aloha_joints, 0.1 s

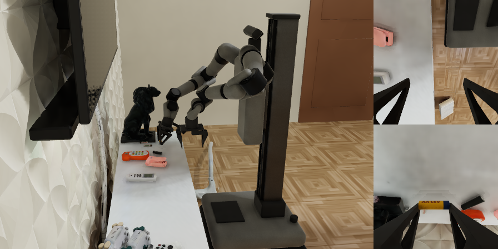R joints -27 49 -47 -114 -83 -43 -55, 427 -111 37, 35 6 -94, -14 99 1, 49. L joints -53 72 -76 -141 -6 57 -57, 296 173 126, -3 -1 -100, -100 1 3, 89. Camera 497 1795 823, -10 -93 -34, -99 11 0
[-0.930, 1.262, -1.318, -2.459, -0.103, 1.001, -0.993, 0.99, -0.469, 0.855, -0.818, -1.995, -1.455, -0.753, -0.960, 0.55]

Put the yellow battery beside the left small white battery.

[-0.930, 1.262, -1.318, -2.459, -0.103, 1.001, -0.993, 0.99, -0.480, 0.842, -0.805, -1.953, -1.605, -0.830, -0.790, 0.43]
